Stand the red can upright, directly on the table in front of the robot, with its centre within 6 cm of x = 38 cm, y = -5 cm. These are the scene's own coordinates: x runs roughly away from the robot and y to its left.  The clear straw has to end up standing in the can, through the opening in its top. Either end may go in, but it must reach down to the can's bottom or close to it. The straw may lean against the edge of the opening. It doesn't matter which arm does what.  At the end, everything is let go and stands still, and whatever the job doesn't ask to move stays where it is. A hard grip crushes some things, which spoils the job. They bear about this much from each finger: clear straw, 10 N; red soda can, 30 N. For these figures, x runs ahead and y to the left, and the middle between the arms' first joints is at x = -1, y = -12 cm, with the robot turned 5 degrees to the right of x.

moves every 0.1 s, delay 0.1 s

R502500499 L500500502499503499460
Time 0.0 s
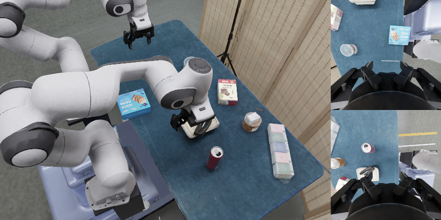C555 R522713378498600499409498458085e417625328 L468710490498600502409499458085e362626440

R505500499 L500500505498507499460
R511503496 L499506511494516498460
R518506494 L498511518490525497460
R528513491 L498526525485536497467
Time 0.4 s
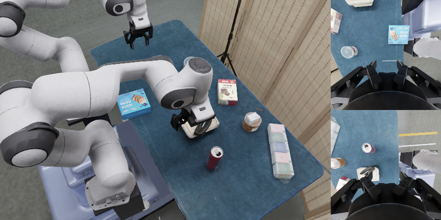C555 R523712378498600500409499458085e418624329 L467710492499600499405499469055e362625442

R536520488 L498539531481544498475
R542529485499499500500 L498557534479550501484
R545536484 L499569537478553503493
R546540484 L501576539479555507500
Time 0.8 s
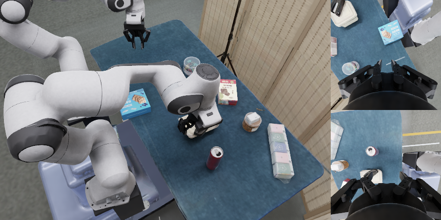C555 R532718375500600502409501459085e425621332 L464722501498598480401501515030e371621453

R546542485 L503579541480556510500
R547542485498498501500 L505581541481556514500
R547542485498498500500 L506582541482555516500
R545542485498498500500 L506582536485550518500
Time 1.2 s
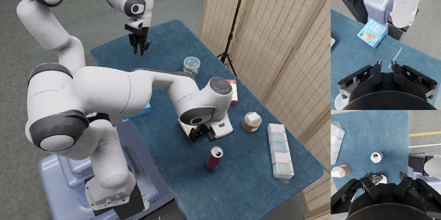C555 R542727372500600502409501460085e437618336 L461741510479593471420501560030e394618465

R542541486498498500500 L504582531487545518500
R535537488497498501500 L504573522490534515500
R530534490498498501500 L504564516493525512500
R522526493 L504547512496516507500
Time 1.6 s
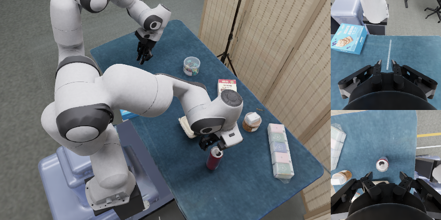C555 R553738368501600501409501459085e452617341 L461765517451584476454499589030e429626473

R516520494 L504533509498509504500
R511512496 L503518507498505501500
R507507497 L503508506e507506507
R506505497 L503503504
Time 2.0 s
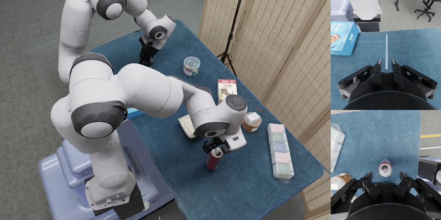C555 R555742368500600500409500459085e457617343 L462772519447582478461499592030e438632474

R505504497 L502502504
R504505497 L501502503
R504505497 L500502502
R504505497 L500502502
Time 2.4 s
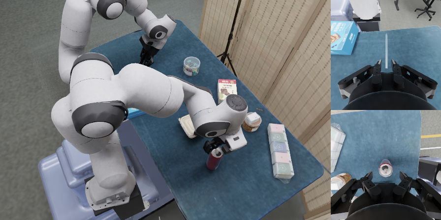C555 R556742367501600500409501458085e458617343 L462772519448582478461500592030e438632475

R503504498 L500502502
R502502499 L499502502
L499502501
hold
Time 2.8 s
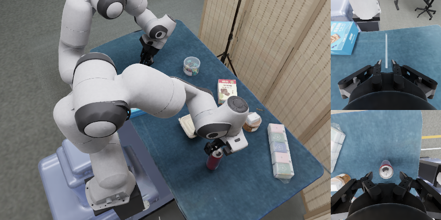C555 R557743367500600500409500458085e459617344 L462772519448582477461501592030e438632476

hold
hold
hold
hold
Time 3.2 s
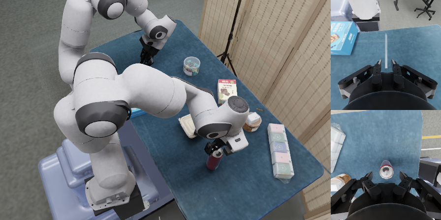C555 R557743367500600500409500458085e460617344 L462773519447582478462501592030e439633476

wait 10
R499501501 L499504499
R499502501 L499508499
R498508501 L497514497
R498513501 L496518496
R498522501 L495521495
R499529501 L495522493
R499534501 L496518493e503506510
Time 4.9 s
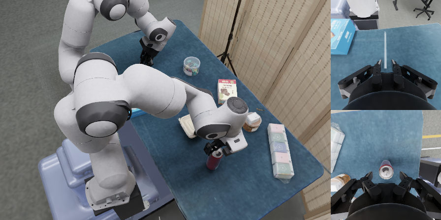C555 R556746367501600500409501458085e461618344 L461777520446582479463499593030e441635477

R500537501 L498515493e501504511
R501536501 L498511495
R501534502 L498508498
R501528502 L498507499
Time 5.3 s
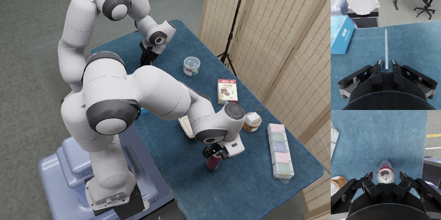C555 R556753367500600500409501459085e466619346 L461781519447582478463501593030e442636478

R501522502 L498507498
R501515503 L499507498
R501511503 L499507497
R501508503 L499506498e497501508
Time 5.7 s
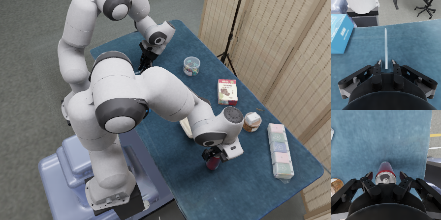C555 R556758366500600500409500459085e470620348 L461782519447582478463501593030e442636479

R501507503 L499505498e496501509
R501507503500499500469 L499505498501498500481
R501507503500499500469 L499505498501498500481
R500506503499499500473 L499506497500498500484
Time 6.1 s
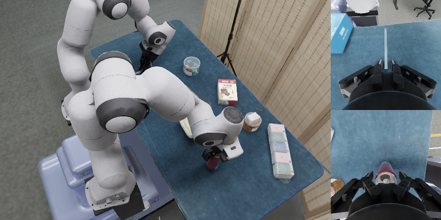C555 R556759367500600500409500458072e470620348 L461782519447582478463500593019e442636481

R500505502499500500483 L499506495500498500493
R500503501499500500493 L499506495
L499506495
L499506495
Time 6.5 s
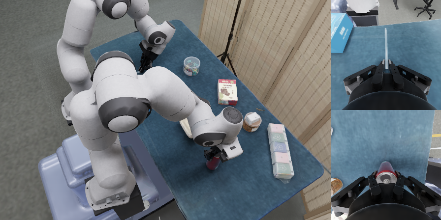C555 R556760367500600500409500458055e471620348 L461782519447582478462500593011e442636481

L499506495
L499506495
L499506495
R501492500 L499495495
R500483499 L499484495
R500459499 L499463495
R500435499 L498443495
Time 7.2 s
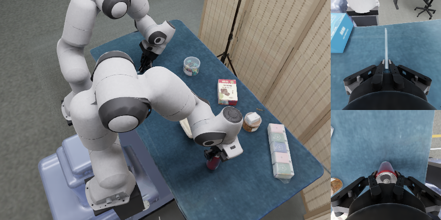C555 R557759367500600499410500457055e469619348 L461781519447582478462500592011e439635480

R499414499 L498426496
R497426499 L498438496
R493423498 L496436496
R490438496 L494449495
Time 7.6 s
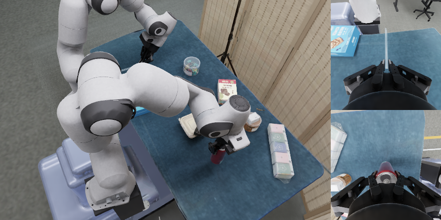C555 R559740368501600500410501457055e460618344 L463764519447582478462500592011e432629477

R490447496 L492457495
R491462496 L492472495
R492475496 L492483495
R492484496 L493491495
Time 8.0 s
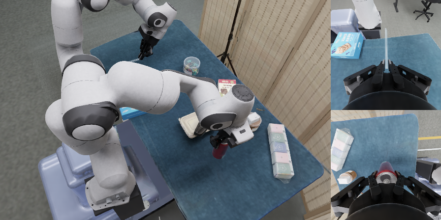C555 R558729368502600500410502457055e453617341 L463754520448582478462500592011e426625475

R492489496 L492494494
R492489496 L493495494
R493489496 L494495495
R494489497 L496495496
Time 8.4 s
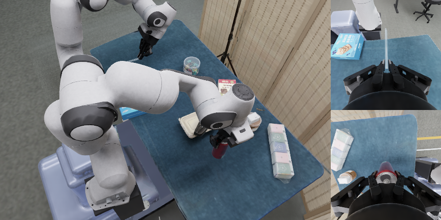C555 R558729368501600500409500458055e452617341 L461754519447582477461500592011e425625474

R496491498 L498496498
R497494498 L499498499
R499498499
hold
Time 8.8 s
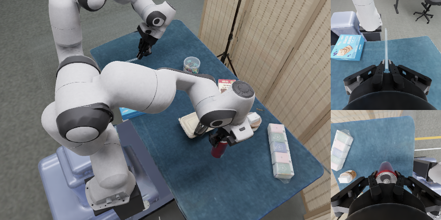C555 R556726367500600499409500458055e450617340 L461753518447582477461500592011e423624473

R500503499
R500503499
R500503499
R500503499
R500503499
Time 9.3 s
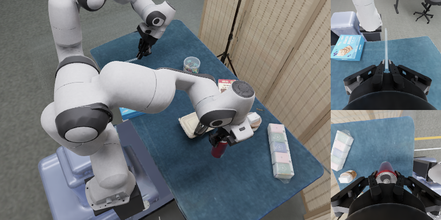C555 R556726367500600499409500458055e449617340 L460753518447582477461500592011e423624473

R500503500
R500503500
R501502500
R501501500
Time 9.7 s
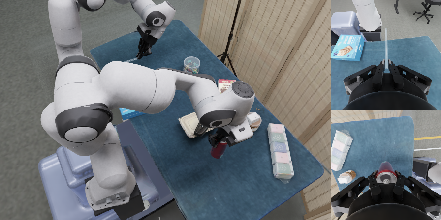C555 R556726367500600499409500458055e450617340 L460753518447582477461500592011e423624473

R502501500
R502500501
R502500501
R502500501
R502500501 L502501501
R502500500 L502500501
R502500500 L502500501
R502500500 L502500501
L502500501
hold
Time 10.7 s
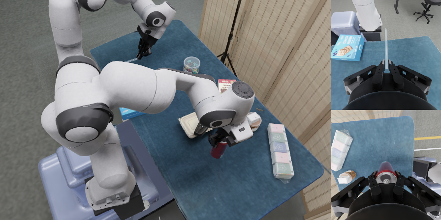C555 R556727367500600499409500458055e450617340 L460753518447582477461500592011e424624473

hold
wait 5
R497500506 L500498499500499500500
R494500511 L500497499500498499500
R484500527 L500494499501495498500
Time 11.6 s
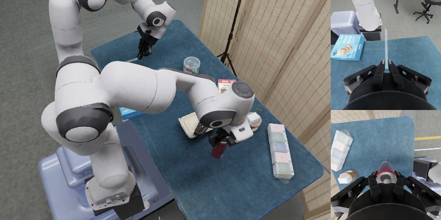C555 R556727367500600499409500458055e450617341 L461753518447582478461500592011e424624474

R474500541 L500491499501491497500
R459500562 L500487498502486495500
R446499578 L500482497502482493500
R436497591502502500500 L500477496503477491500
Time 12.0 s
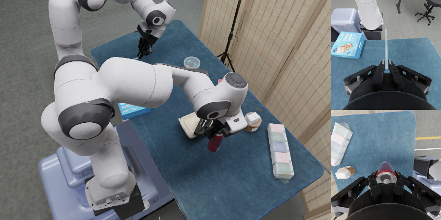C555 R550728382500600498410499456055e448617342 L461752519450583476453497588011e422623473

R430496595503502500500 L499473494503474489500
R428496596503503500500 L498469492505469488500
R429496594502503500500 L497467489506466488500
R431497592502503500500 L497466488508462487500
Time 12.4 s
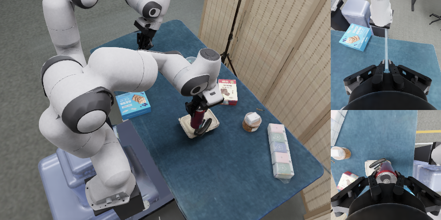C555 R531727411501600498411500455055e445617344 L463744521463588471432496573011e414621471

R434497593502503500500 L497465487510459487500
R438498595502503501500 L496465486512454487500
R441502597501504502500 L496464486514451487500
R448511589501504503500 L496465485516448489500
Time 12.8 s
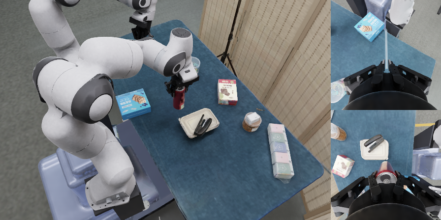C555 R511726438503600499411503455055e446617349 L463735522483595473408494538011e399618465

R455519580501504503500 L496465485518447491500
R468531561500503503500 L495465484519446494500
R479539546499503502500 L494466486520447497500
R489549529499503502500 L491467489520447502500
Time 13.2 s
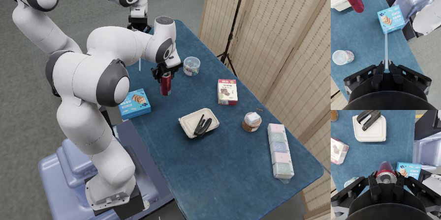C555 R499733457502600500410502456055e453619359 L465724520499599486401497485011e384618454

R495555518499503501500 L490469492520447504500
R497556510 L489470495519446508500
R497554506 L489471497517446510500
R497546503 L487471497515446513500
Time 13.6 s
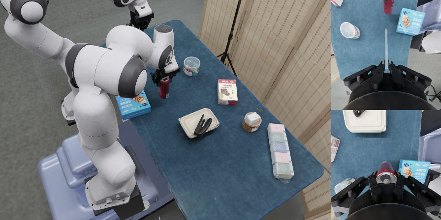C555 R498748461501600500410501456055e463622367 L465714519496600504423499436011e379619444

R497538501 L488469499513446516500
R498526501 L490470501510446518500
R498517500 L493472503508446519500
R498510500 L497477504504446520500
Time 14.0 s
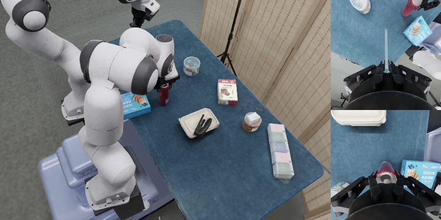C555 R498758462500600500410499457055e468625372 L463707517479597509461500408011e383619440

R498506500 L501481505502446521500
R498504500 L510486504498446521500
R498503500 L519489502495445521500
R498502499500502499522 L531492497492445520500
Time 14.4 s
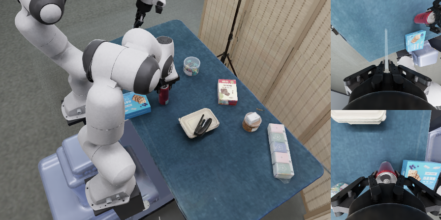C555 R498760462500600500410500457055e469625373 L462700518458590493520502402011e397618451

R498501499500502499522 L541494491488445519500
R499494499500502499519 L549496484486446517500
R498488499500501499509 L553496479484448515500
R499470499 L553494472483451512500
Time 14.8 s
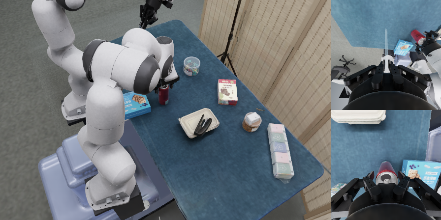C555 R497760462500600500410500457077e469625373 L474701514456581461568501427011e411619468

R499453498 L550492467483454510500
R494437495 L544490461484459508500
R488427491 L539488456485462506500
R472426481498495501500 L533487449487467505500
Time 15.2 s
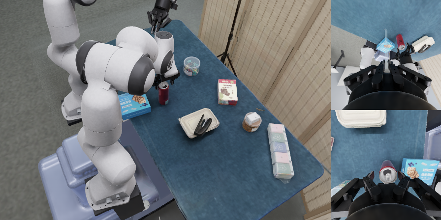C555 R498748463501600501409502459076e463622368 L488701504473570434593500462011e416623477

R458430472498492501500 L528490443488470503500
R442446463499489501500 L522495435490474502500
R432462454499487501500 L517497428492476501500
R426479447499486501500 L510499425495480500500
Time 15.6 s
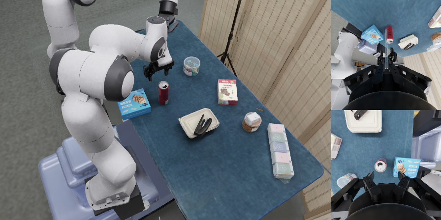C555 R488732460501600501411501454076e451618358 L497700491488561422599500485011e415622475

R426490443498485500500 L506501424497483499500
R431495444499486500500 L500503432499487499500
R436496447499486500500 L497504440500490499500
R452496456500489500500 L495504456500493499500
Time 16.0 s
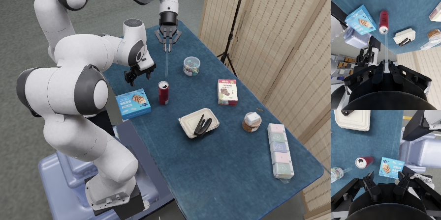C555 R465730447500600500419500442076e436618343 L502701469498557418600501498011e410619465

R465495465500491500500 L495503468500494499500
R480496475500494500500 L495501481500495499500
R489497482500496501500 L496500489500495498500
R494498487499497502500 L497499493500496498500
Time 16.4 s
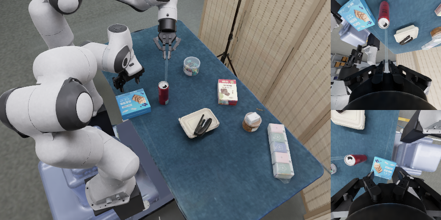C555 R457729441503600501422503437076e430619334 L501702462499557418600501500011e407618460

R495499489499498502500 L498498494500496498500
R494499490499498503500 L499498495500496498500
R494499491499498503500 L499498495500496498500
R496498492 L498498495500497499500
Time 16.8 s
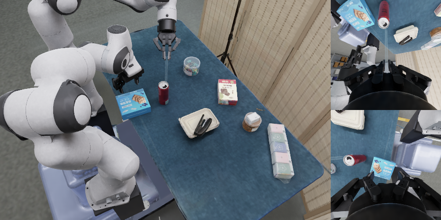C555 R457729440501600500423501437076e429620332 L501702462501557418600501502011e406618459

R498498494 L497498496
R500498496 L498499498
hold
hold
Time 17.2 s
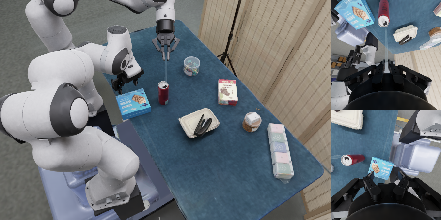C555 R456728438500600500423500436076e428620331 L500701461503557418600500504011e404617457

hold
L501500502
R500501502 L501500502
R500501502 L501500502
R500501502
R500501502
R500501502
R500501502
R500501502
R499501502
